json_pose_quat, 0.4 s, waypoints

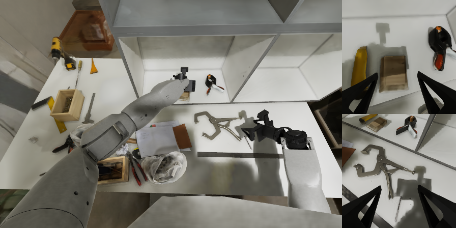R 448 -356 114, 61 35 -71, 50 -87 0, 85. L 728 -29 89, 53 -20 -83, -17 -98 13, 89. Base. Head 0 62. Camera 159 60 797, 47 0 -88, 0 -100 0
{"right": {"position": [0.448, -0.356, 0.114], "rotation": [0.098, -0.894, -0.239, -0.365], "gripper": 0.085}, "left": {"position": [0.728, -0.029, 0.089], "rotation": [0.085, 0.954, -0.062, 0.281], "gripper": 0.089}, "base": [0.000, 0.000, 0.000], "head": [0.000, 1.084]}

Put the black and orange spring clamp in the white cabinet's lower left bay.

{"right": {"gripper": 0.086}, "left": {"position": [0.578, 0.005, 0.097], "rotation": [0.058, 0.948, -0.108, 0.293], "gripper": 0.090}}
